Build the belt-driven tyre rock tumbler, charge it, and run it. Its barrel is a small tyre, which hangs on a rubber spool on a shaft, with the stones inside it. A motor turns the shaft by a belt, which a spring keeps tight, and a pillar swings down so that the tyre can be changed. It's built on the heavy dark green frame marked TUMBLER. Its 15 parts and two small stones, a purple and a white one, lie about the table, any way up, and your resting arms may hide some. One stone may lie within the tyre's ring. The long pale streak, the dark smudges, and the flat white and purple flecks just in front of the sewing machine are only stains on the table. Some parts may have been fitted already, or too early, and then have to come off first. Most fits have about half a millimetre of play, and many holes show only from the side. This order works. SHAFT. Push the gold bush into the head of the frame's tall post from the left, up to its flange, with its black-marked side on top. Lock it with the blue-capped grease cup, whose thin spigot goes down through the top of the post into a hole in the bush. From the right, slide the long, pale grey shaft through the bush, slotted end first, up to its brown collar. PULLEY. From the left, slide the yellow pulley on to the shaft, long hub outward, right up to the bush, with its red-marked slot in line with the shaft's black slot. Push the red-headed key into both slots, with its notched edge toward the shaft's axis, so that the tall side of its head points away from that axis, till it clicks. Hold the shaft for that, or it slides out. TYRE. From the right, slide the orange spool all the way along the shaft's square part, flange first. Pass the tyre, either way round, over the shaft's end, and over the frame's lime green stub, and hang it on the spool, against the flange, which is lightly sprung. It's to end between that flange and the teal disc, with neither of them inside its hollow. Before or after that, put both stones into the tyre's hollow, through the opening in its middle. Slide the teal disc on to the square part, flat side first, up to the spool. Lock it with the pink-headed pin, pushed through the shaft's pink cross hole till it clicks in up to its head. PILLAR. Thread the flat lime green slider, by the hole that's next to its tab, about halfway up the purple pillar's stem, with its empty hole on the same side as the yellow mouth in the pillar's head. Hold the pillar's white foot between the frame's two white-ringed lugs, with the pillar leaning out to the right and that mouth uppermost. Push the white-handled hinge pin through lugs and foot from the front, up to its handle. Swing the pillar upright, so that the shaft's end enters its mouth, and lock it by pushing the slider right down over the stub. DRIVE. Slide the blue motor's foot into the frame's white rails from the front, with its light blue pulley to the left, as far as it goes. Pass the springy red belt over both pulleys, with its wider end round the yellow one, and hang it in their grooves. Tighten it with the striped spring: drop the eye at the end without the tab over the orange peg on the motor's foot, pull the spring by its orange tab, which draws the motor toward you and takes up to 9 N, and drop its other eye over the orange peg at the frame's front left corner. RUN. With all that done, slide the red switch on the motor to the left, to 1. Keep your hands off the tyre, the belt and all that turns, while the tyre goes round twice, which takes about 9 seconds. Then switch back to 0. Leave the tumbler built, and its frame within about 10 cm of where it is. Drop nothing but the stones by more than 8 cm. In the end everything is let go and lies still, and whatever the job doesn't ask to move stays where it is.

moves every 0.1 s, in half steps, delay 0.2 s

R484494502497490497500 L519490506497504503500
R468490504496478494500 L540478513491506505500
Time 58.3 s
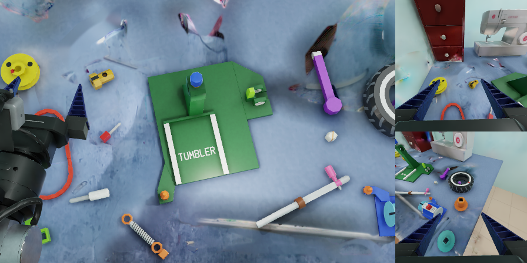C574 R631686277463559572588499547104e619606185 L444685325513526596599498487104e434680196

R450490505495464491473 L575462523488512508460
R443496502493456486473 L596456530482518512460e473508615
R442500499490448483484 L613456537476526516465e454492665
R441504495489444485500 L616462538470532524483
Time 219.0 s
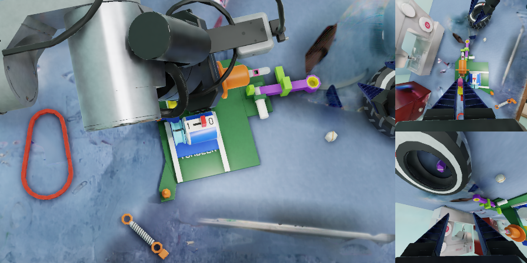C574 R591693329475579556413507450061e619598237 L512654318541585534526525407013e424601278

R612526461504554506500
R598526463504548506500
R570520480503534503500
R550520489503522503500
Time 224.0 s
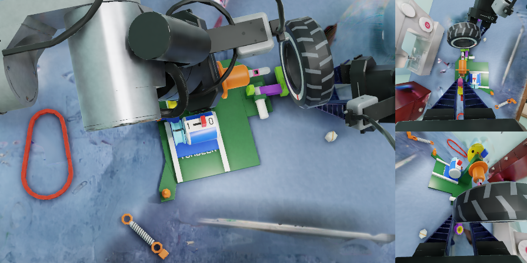C574 R550692322420558516478448582037e613612252 L512654318541585534526525407013e424601278

R491496501
hold
hold
R499496502
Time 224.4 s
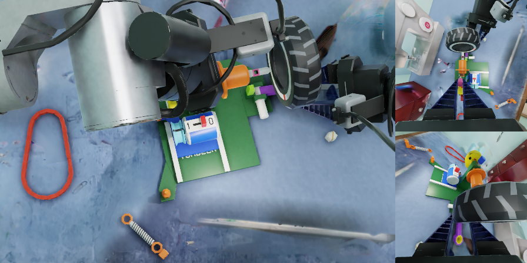C574 R547691321419556515479448583037e613614253 L512654318541585534526525407013e424601278

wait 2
R480500496496502498490
R458502491492502499490
R442500484
R437502484
R436502482
R436500482
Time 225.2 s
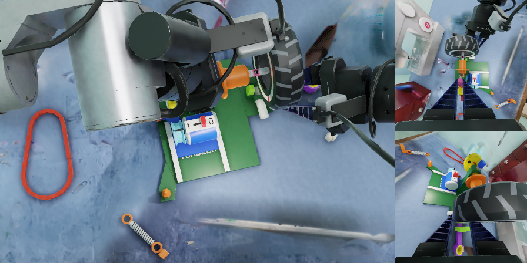C574 R537691320419557515481451585037e612613254 L512654318541585534526525407013e424601278

R446504484
R453506487
R475522492
R491530496
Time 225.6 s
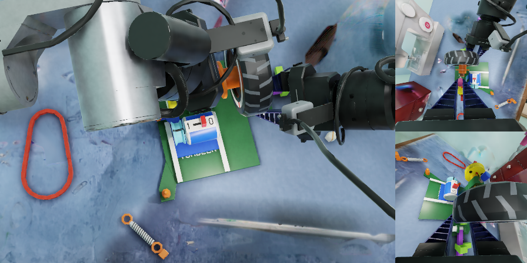C574 R526692317419557514480451585037e611613256 L512654318541585534526525407013e424601278

R501538498
R501534503
R494522499
R489510500
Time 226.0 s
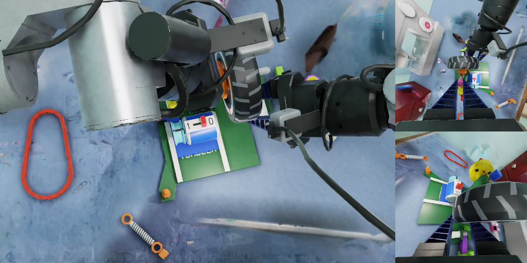C574 R525698316419557514479451585037e609616258 L512654318541585534526525407013e424601278

R490510498
R493514495
R499512497
R502506501
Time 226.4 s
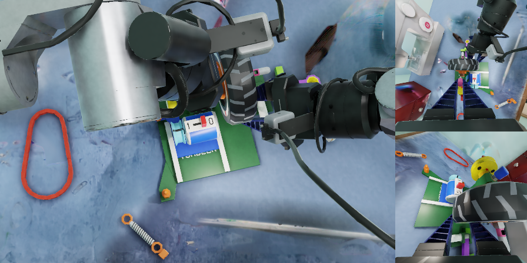C574 R523700316419557514480451585037e609618258 L512654318541585534526525407013e424601278

hold
hold
hold
R501502498500500500514
